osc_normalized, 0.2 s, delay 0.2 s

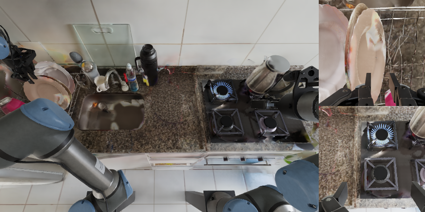R 370 -372 424, 50 1 -87, -1 -100 -1, 88. L 602 665 268, -12 4 -99, -99 4 13, 28. Camera 114 6 915, 45 0 -89, 0 -100 0

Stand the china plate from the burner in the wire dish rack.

[0.000, 0.000, 0.000, 0.000, 0.000, 0.000, -1.00, -0.007, -0.007, 0.072, 0.000, 0.000, 0.000, 0.32]
